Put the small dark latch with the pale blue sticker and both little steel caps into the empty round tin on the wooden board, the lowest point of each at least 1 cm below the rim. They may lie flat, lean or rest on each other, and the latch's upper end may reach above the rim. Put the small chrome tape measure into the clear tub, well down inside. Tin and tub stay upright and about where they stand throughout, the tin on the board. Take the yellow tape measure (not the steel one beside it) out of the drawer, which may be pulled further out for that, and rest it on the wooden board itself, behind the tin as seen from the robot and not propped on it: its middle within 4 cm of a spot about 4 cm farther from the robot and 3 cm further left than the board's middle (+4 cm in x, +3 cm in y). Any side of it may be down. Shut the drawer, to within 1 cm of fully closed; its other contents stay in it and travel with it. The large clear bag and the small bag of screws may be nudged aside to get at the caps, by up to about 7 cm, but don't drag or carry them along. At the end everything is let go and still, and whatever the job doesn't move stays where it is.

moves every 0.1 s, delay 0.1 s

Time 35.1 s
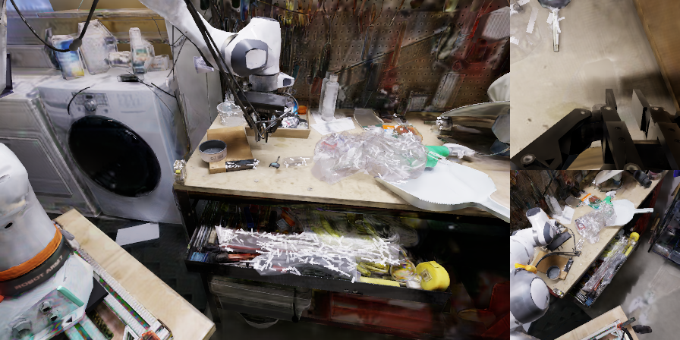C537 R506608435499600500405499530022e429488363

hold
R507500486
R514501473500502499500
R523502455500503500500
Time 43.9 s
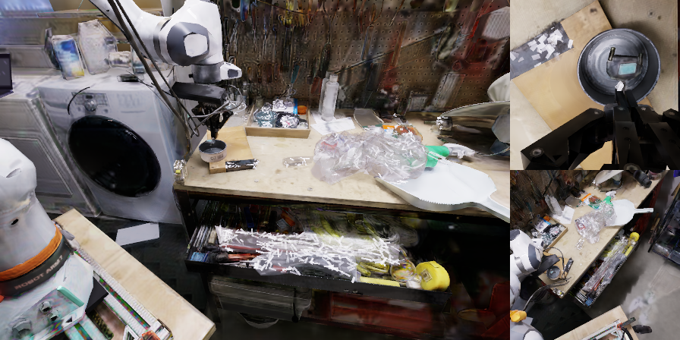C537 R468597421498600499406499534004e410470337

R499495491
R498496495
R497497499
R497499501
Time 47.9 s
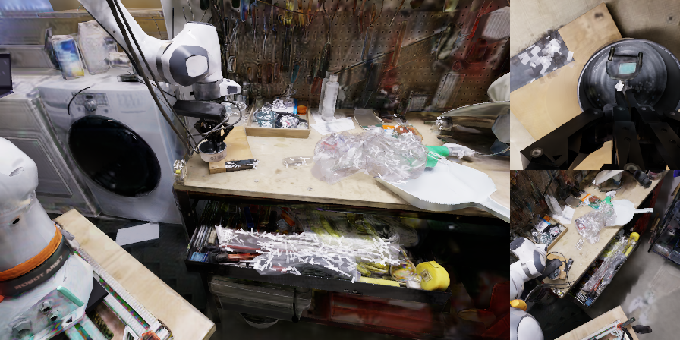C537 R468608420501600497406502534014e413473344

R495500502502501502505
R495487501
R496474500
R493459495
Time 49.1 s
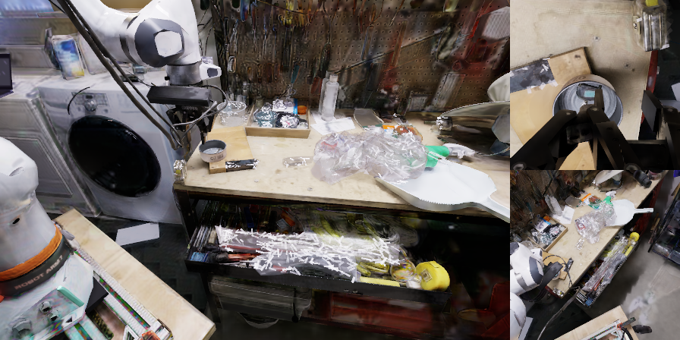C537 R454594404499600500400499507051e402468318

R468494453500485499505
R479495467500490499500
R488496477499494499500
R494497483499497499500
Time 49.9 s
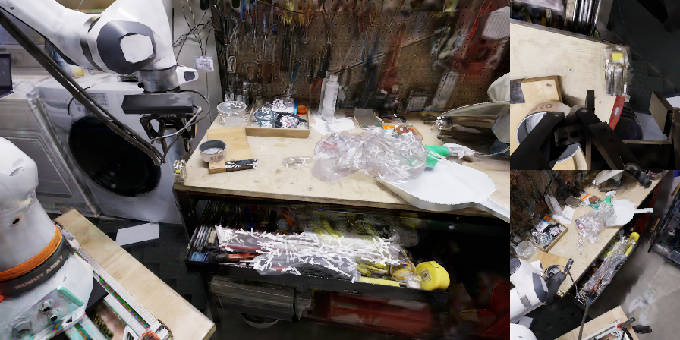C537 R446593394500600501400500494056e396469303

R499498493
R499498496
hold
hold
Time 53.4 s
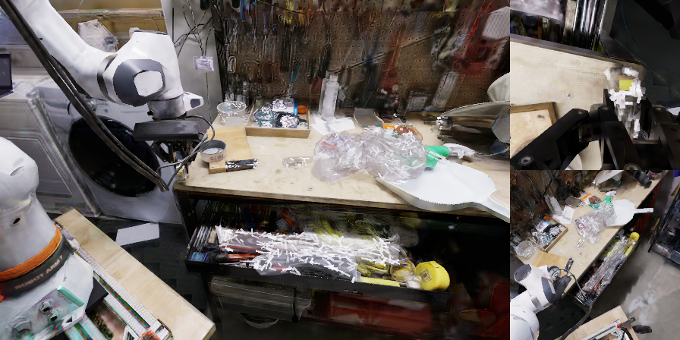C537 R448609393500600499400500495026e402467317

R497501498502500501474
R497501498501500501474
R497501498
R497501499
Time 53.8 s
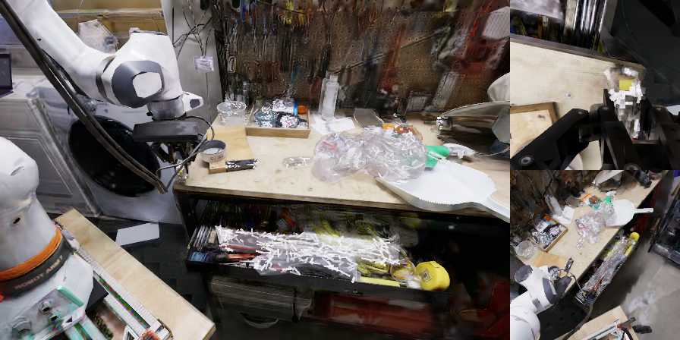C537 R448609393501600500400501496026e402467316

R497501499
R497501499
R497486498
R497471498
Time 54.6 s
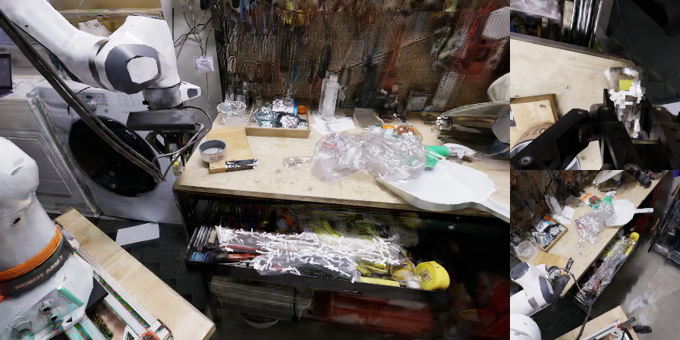C537 R447596394499600501400499495026e399468309

R522458566499503499490
R527478578497504499490
R531493587495504500490
R533502592494505500490
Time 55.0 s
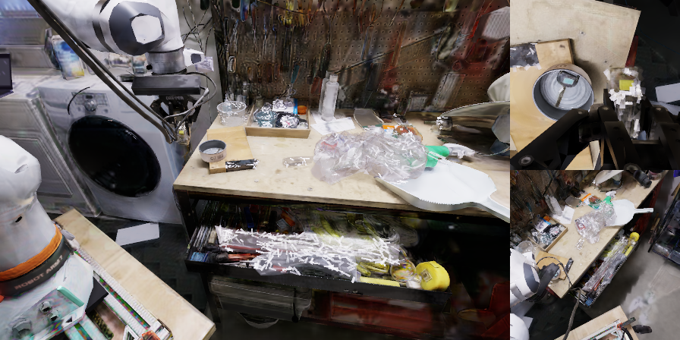C537 R451584412500600506400500496026e401468314

R535505596493505500490
R536504597493505500490
R535503598494505500490
R535501598495505500490
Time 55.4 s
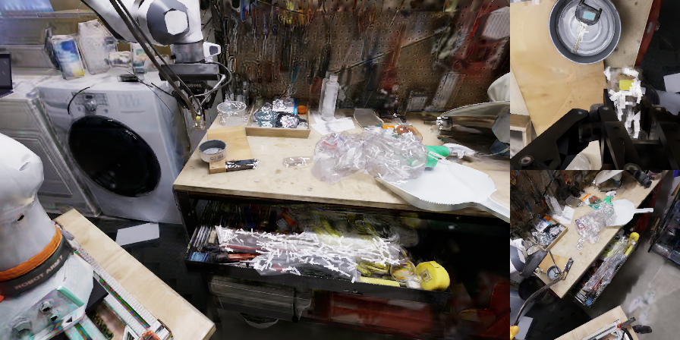C537 R458586437500600504400500499026e408471337

R535501597495505500490
R535501597496505501490
R534501596496505501490
R534502595496505501490
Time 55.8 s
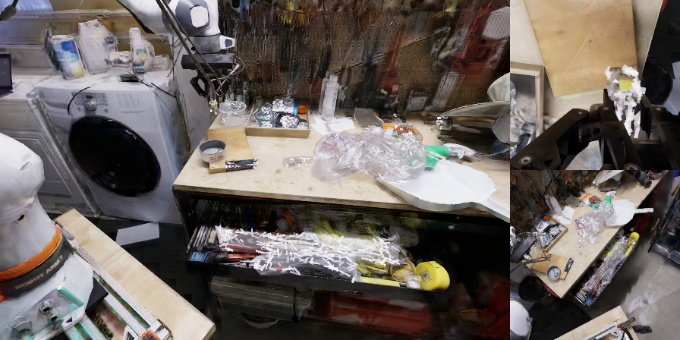C537 R466585462500600503400500501026e414480359

R530507584496505500490
R528512573497505500490
R522527551497504501490
R517539533497504501490
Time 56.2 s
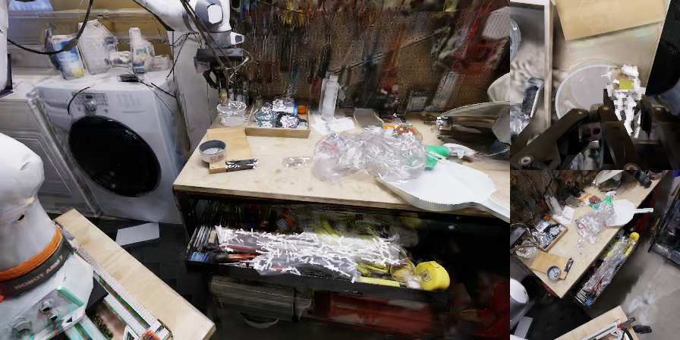C537 R471588482501600502400501503026e418494375

R513544518497504501490
R511544510498504501490
R510534509500504501490
R509525509501503501490
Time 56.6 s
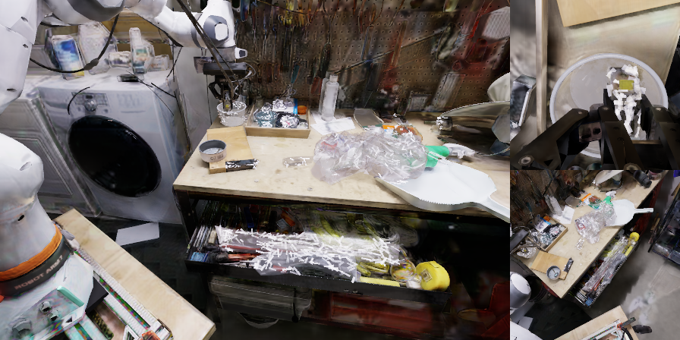C537 R472602485500600499400500503026e420502381

R509519508501503500490
R508516508501503500490
R508511508501503500490
R507507507501503500490
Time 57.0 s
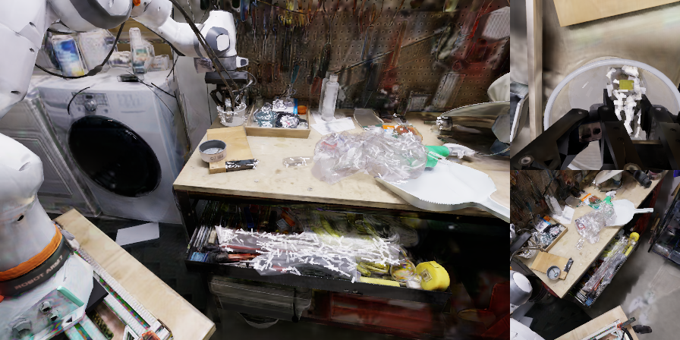C537 R472607485500600499400501503026e421505383

R507503507501503501490
R507501507501503501490
R507501507501503501490
R507501506501503500490
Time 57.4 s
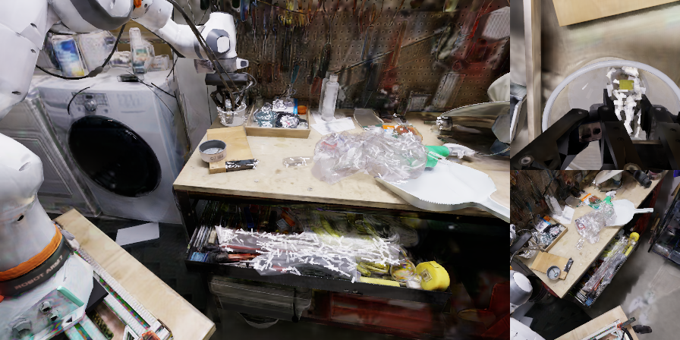C537 R472608485500600499400500503026e421505383

R507502506
R505502504
R503502502
R501502500
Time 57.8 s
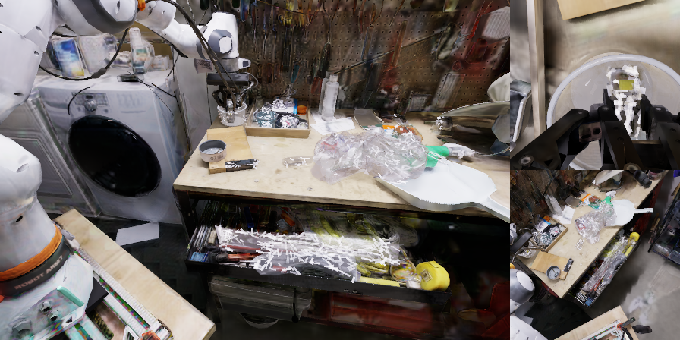C537 R474608487500600501400500506026e423506383

R500502499
R500502498
R500502497
R500502497
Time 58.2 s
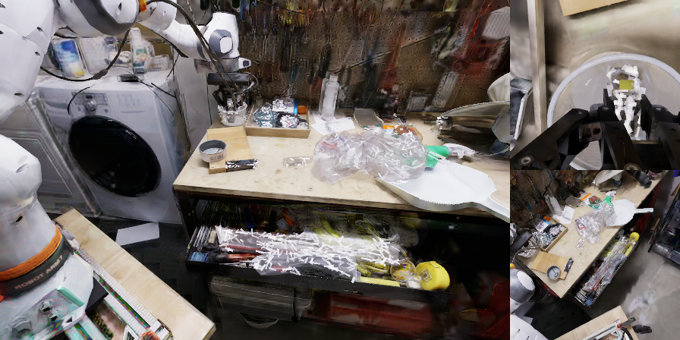C537 R474608488500600501400500506026e423507384

R500502497
R500501497
R500501497
R500501497
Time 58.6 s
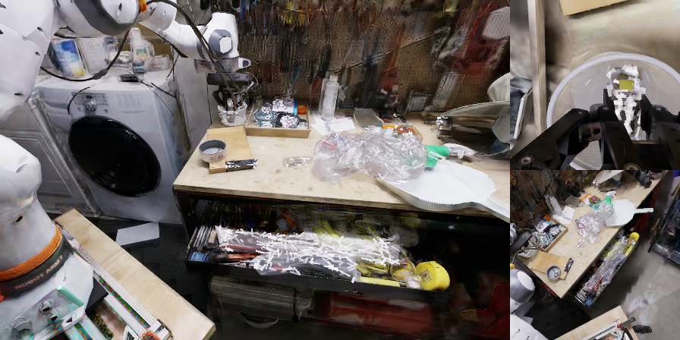C537 R474608488500600501400500506026e423507384

R500501497
R500501497
R500501497
R500501497
R500501497
R500501497499500501519
R500501498499500501519
R500501498499500501519
R501499501501500500511
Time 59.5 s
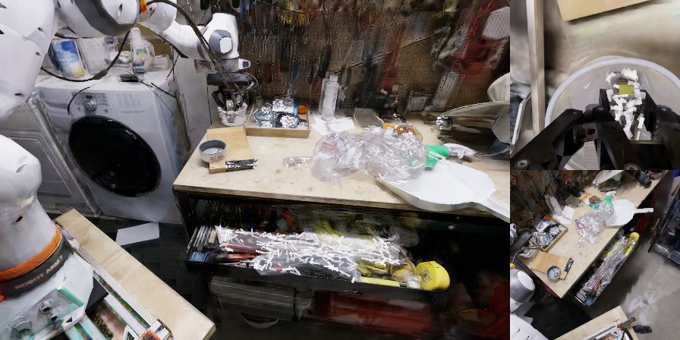C537 R474609486500600498400500506043e423507384

R501479503
R501462504
R503448497
R505439488
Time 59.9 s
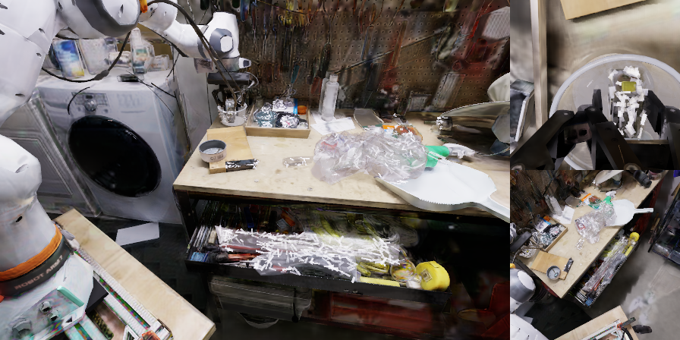C537 R474605487500600499400500506044e423506383

R515450466500502500500
R523464448500503500500
R531482429500504501484
R533493416500504501483
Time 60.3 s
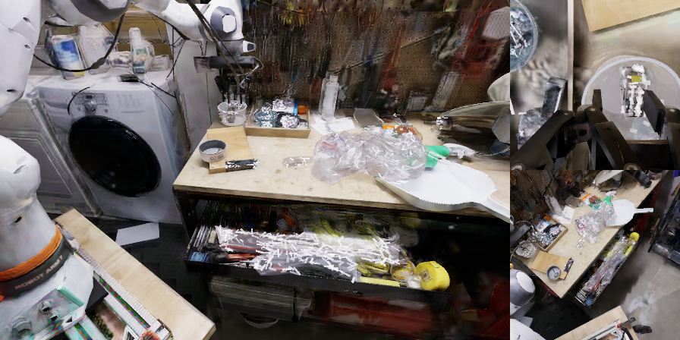C537 R482593479501600499401501510041e424499377

R533497412502503501487
R530497412503503501500
R527496413503503500500
R525496415504503500500
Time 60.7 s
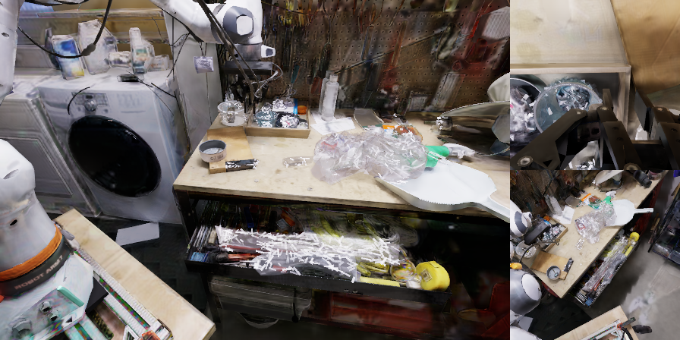C537 R498593454500600496401501516028e426491368

R525496417504503500500
R525496418504503500500
R526496419505503500500
R527496420505503500500
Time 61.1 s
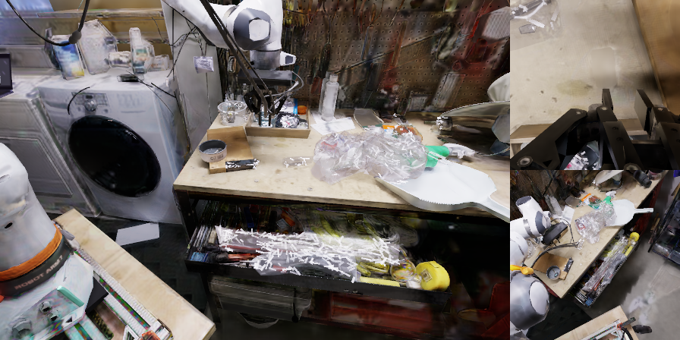C537 R511593430500600495402501522028e428484358

R527497422505503500500
R527497423505503500500
R528498425505503499500
R528498427506503499500
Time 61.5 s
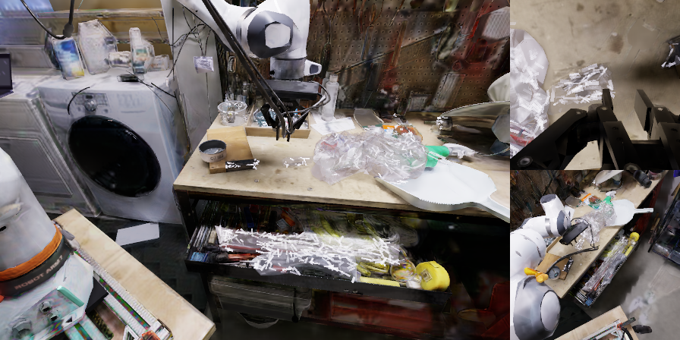C537 R524594405499600494404501526028e430482351

R527500430506504499500
R527502433506505499500
R520516449506503499500
R514530464506501499500
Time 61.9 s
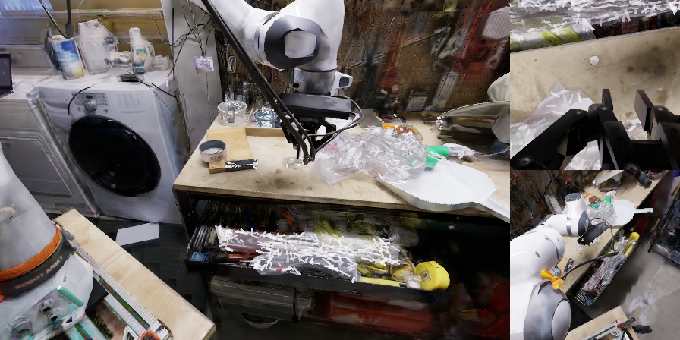C537 R535594383499600495405501532028e434481346

R505538484506499499500
R501541497505499499500
R499529505505499498500
R498516507505499498500
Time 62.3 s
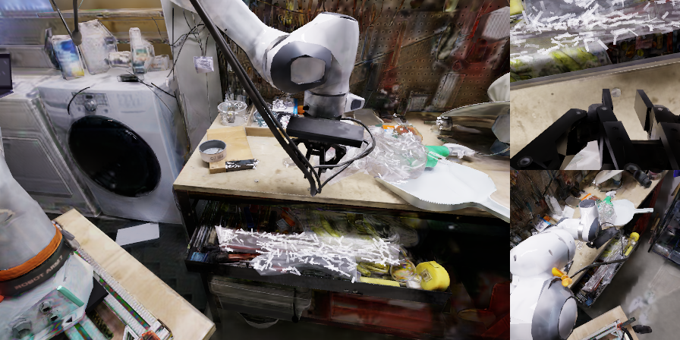C537 R537605377498600496405500532028e437483346

R498505507505499498500
R498499506505499498500
R498498505505499498500
R498498505505499498500
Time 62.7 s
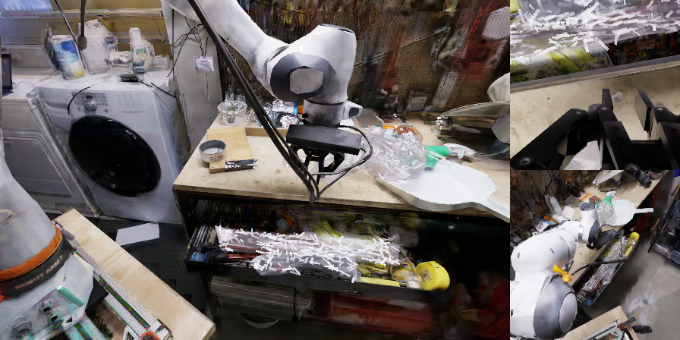C537 R537607378499600496405500532028e438484348

R497498504504499499500
R495498501503500499500
R495498500
R496497500
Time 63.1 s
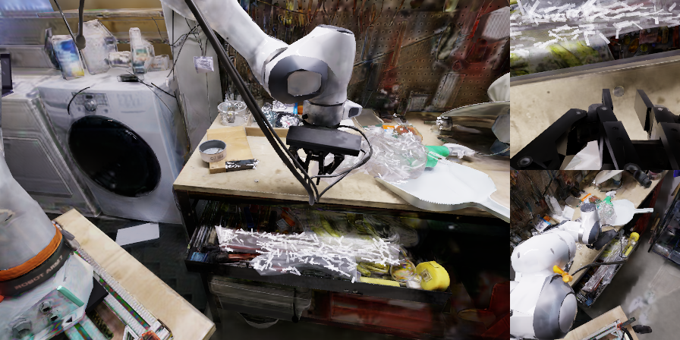C537 R537607379500600499405500531028e438484347

R497498500
R499498500
hold
hold
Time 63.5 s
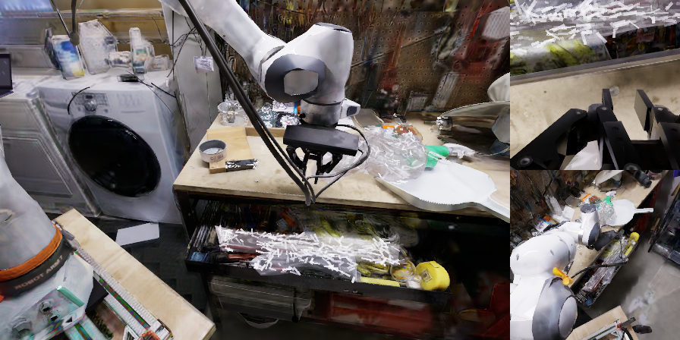C537 R536606379500600500405500532028e437483346

R501502500
R501502500
hold
R501501500
R501501500
R501501500
R501501500
R501501500
R501501500
R501501500
R501501500
R504510502
R507519504
R508523505
R509524505
R509519504
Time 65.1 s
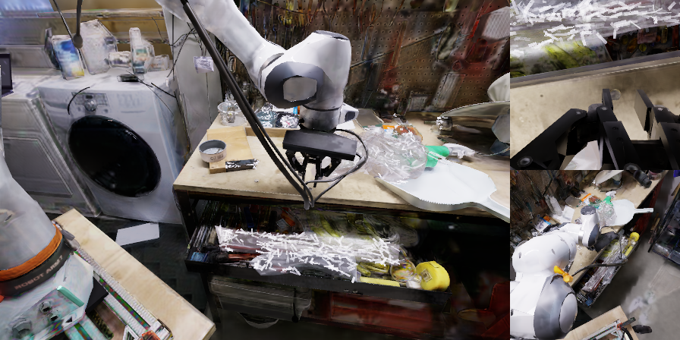C537 R536611379500600500405500532028e439485348

R510513504
R509509504
R508507504
R507507504
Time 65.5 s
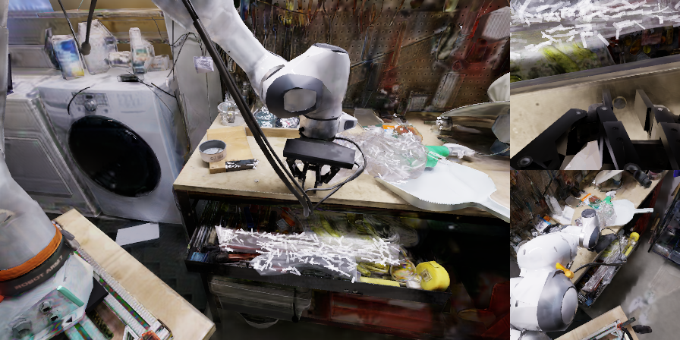C537 R537615379500600499405500532028e440487349

R506509503
R506509503
R506509503
R505509502
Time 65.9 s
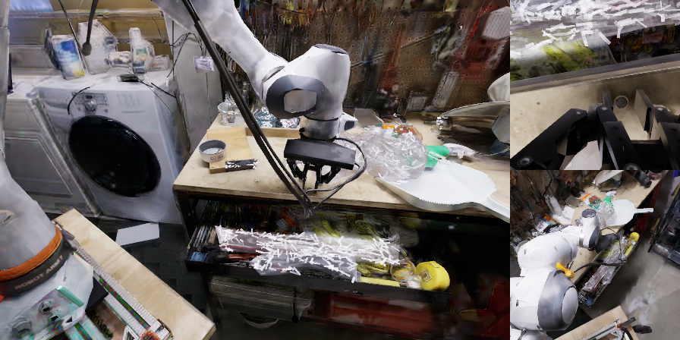C537 R537615380500600500405500532028e441487349

R505509502
R505509502500499500472
R505509502500499500472
R505509502500499501475
R504509501500500501485
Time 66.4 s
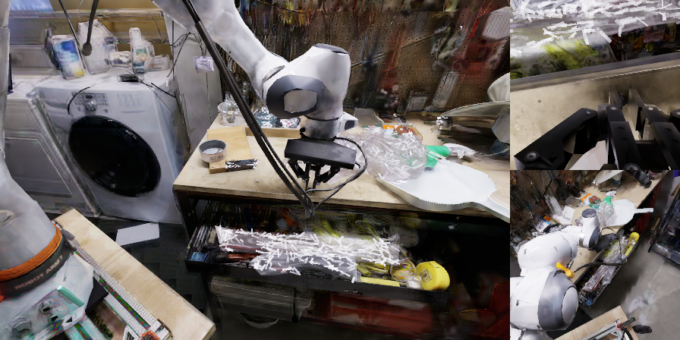C537 R538615380501600500405501532012e441487349

R502509501500500501488
R501509501500500501488
R501509500499500501488
R501509500
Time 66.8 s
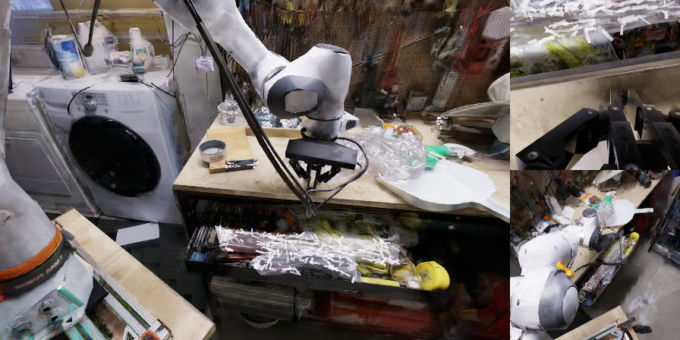C537 R538615380501600501405501532012e440487349

R501509500
R501509500
R500509500
R500494500
R499479500
R494456501
R488435503
R468432511
R449438519
R428457528
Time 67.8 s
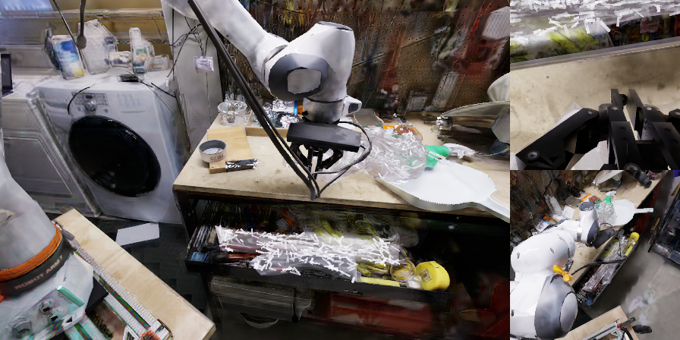C537 R536601385501600502405501531012e435483346

R413475532
R406486533
R405490533
R409490532
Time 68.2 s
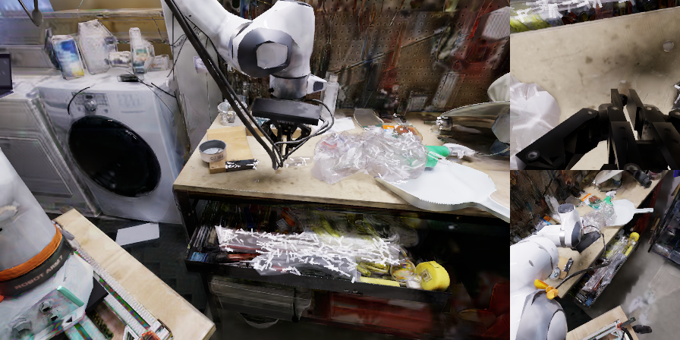C537 R513598398499600500405499531012e425476343

R411489531
R413489530
R415489530
R424489526
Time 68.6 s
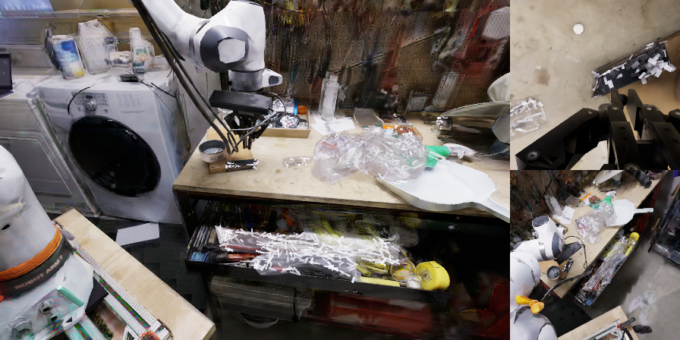C537 R488598411498600500405498531012e416472339

R433490522
R450497513
R463504506
R478514498
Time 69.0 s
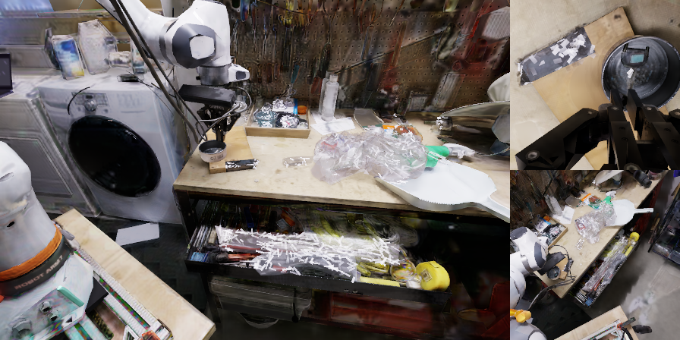C537 R471598419498600500405498531012e412471338

R487520494
R494523493
R496525494
R497517496
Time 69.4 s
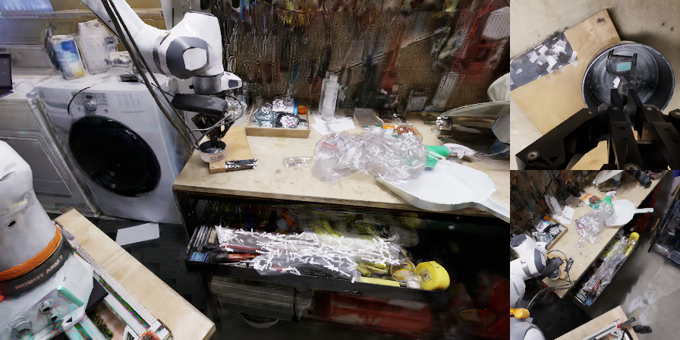C537 R468605418499600500405499531012e412471340

R497509497
R497501498
R497496498
R496494498
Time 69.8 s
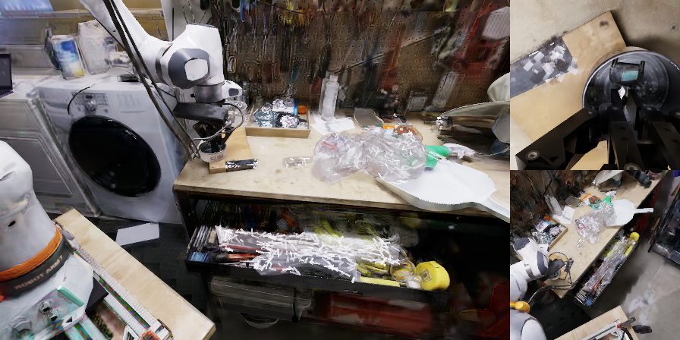C537 R468609418499600500405499531012e413472342

R496494498
R497495498
R498495497
R499495496
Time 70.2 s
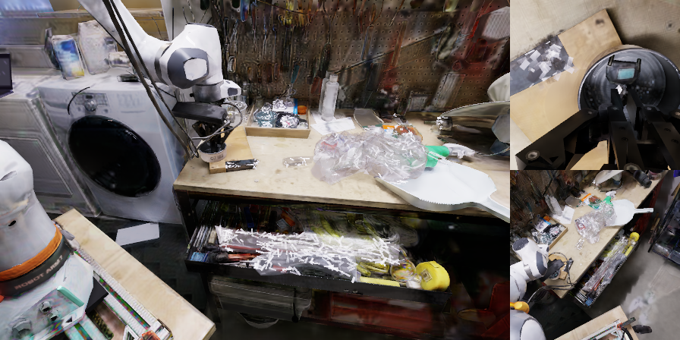C537 R468608419500600500405500532012e413472342

R499496495
R499498496
R499499497
hold
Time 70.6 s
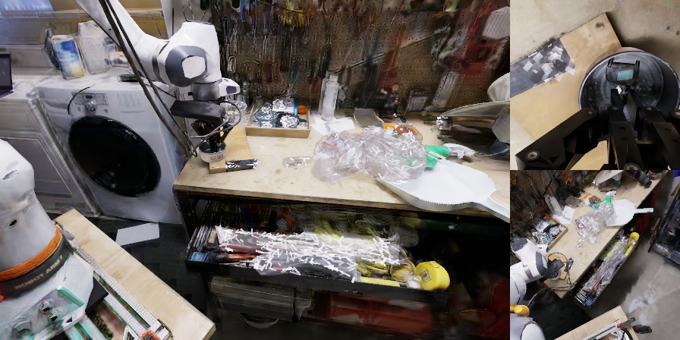C537 R468607418500600500405500532012e412472341

hold
hold
hold
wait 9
R501501501500500500514
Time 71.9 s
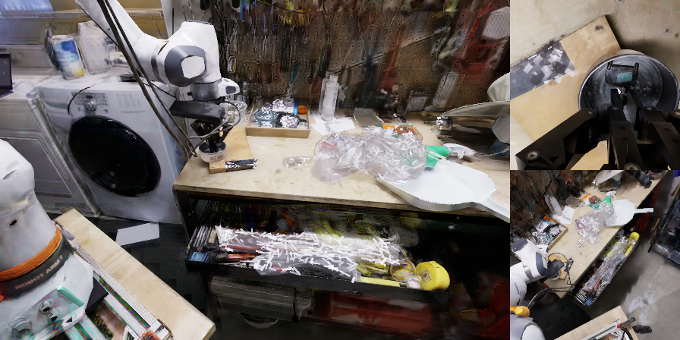C537 R467607418500600500405500532012e412471340

R501501501500500500512
R501501501500500500512
hold
R502486500
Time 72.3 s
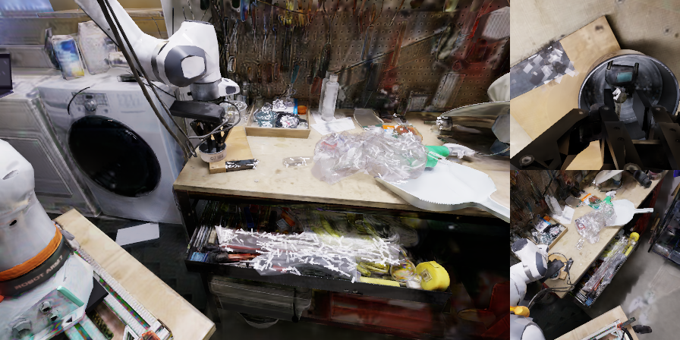C537 R467607418500600500405500532025e412471340

R503470499
R513463488
R523459476
R540470457
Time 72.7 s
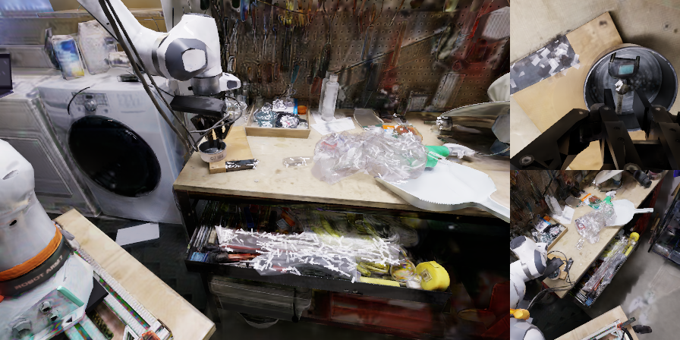C537 R470601417501600500405501532025e411471337

R553482443
R561493435
R562499433
R551508444500497502500
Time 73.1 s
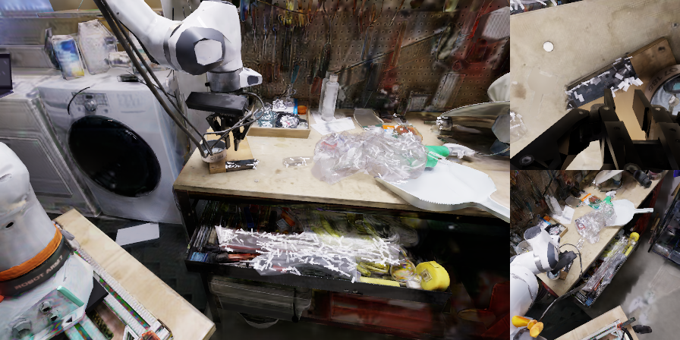C537 R488597400502600500406501534025e413470332

R542516456500497502500
R526525476
R516531492
R509525503
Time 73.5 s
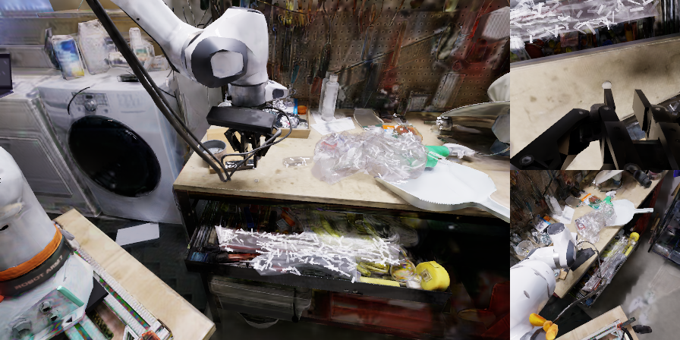C537 R498602387500600498405501532025e416471333

R506517506
R505507507
R504501507
R503499507503499500500
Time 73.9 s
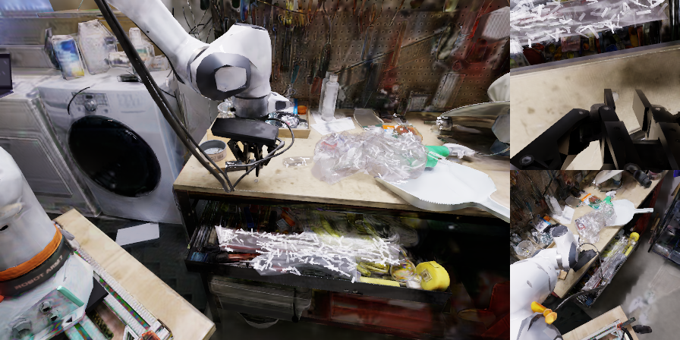C537 R499606387500600497405501532025e418472336

R503499507503499500500
R502500505
R502500503
R502501501
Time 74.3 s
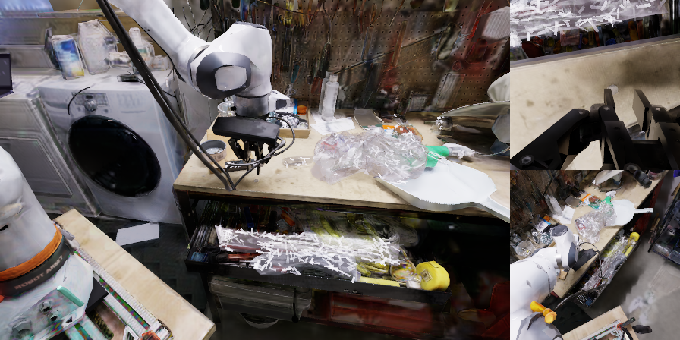C537 R499606389500600500405500531025e419472336

R502501499
R501501499
hold
hold
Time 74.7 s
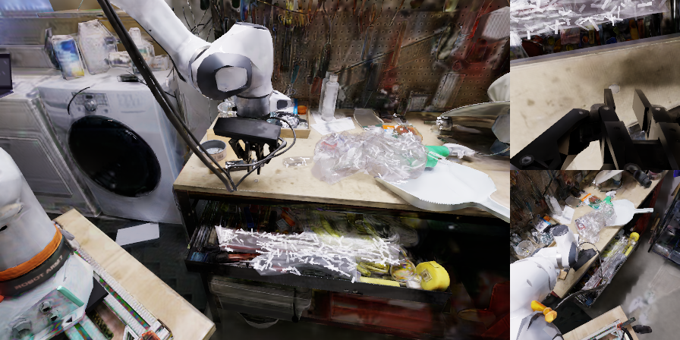C537 R500606389500600500405500531025e419472337

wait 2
R502509501
R505518502
R506522502
R506523502
R505519502
